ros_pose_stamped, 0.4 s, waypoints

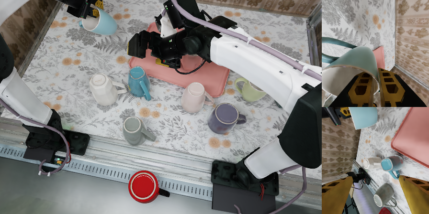R 250 51 199, 11 72 -69, 33 -68 -65, 92. L 420 253 186, 49 -39 -78, 74 -29 61, 6. Camera -119 -67 701, 40 8 -91, 20 -98 0
right_pose: {position: {x: 0.2499, y: 0.0512, z: 0.1995}, orientation: {x: -0.909, y: -0.134, z: -0.116, w: 0.377}}
right_gripper: {position: 0.0917}
left_pose: {position: {x: 0.4199, y: 0.2526, z: 0.1855}, orientation: {x: 0.795, y: 0.506, z: 0.108, w: 0.315}}
left_gripper: {position: 0.0057}

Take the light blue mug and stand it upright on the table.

right_pose: {position: {x: 0.2452, y: 0.0511, z: 0.1778}, orientation: {x: -0.939, y: -0.184, z: -0.107, w: 0.269}}
right_gripper: {position: 0.0924}
left_pose: {position: {x: 0.3955, y: 0.3027, z: 0.1659}, orientation: {x: 0.832, y: 0.522, z: 0.073, w: 0.174}}
left_gripper: {position: 0.0000}
